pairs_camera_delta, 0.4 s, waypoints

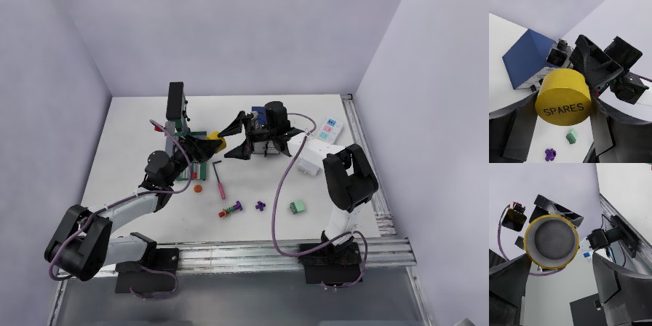R -63 -62 867, -98 10 18, 19 75 64, 80. L -101 -66 860, 61 -72 33, 47 -1 -88, 64. Camera 954, 1 -51 -86

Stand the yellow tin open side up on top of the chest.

R: position x=-18 y=-14 z=-1 rotation rx=+1.7 ry=-0.1 rz=+1.3 grip=-1 | L: position x=+0 y=-1 z=-3 rotation rx=+0.6 ry=+0.2 rz=-0.2 grip=-41
